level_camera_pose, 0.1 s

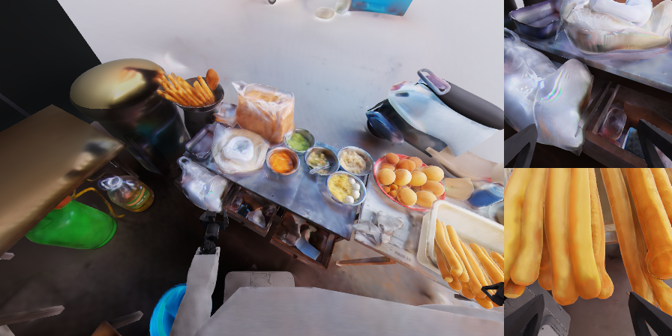R 785 666 -62, 23 94 25, 76 -2 -65, 73. L -183 878 286, 0 34 94, 100 0 0, 89. Base. Camera 993, 0 85 53, 100 0 0
R696667234523594525576498435073 L454719322500534594600500500089 B500500500

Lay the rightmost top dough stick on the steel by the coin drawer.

R696666237523594527577500436075 L454719321
